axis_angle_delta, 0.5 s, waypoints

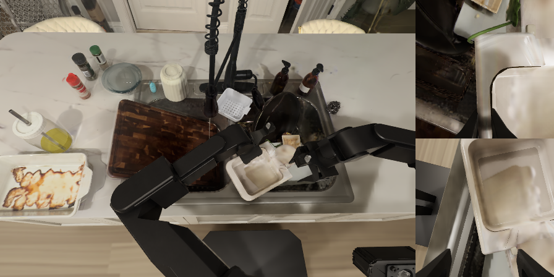R 316 -2 337, -12 45 -88, 97 26 0, 56. L 411 110 264, 14 -43 -89, -90 -43 7, 10. Camera 132 270 950, 43 -1 -90, -1 -100 1

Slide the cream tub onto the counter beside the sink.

right position: 0.0 0.0 0.0; gripper: 5.5
left position: 1.6 -3.9 0.3; rotation: -0.01 0.02 -1.00 7.6; gripper: 0.0
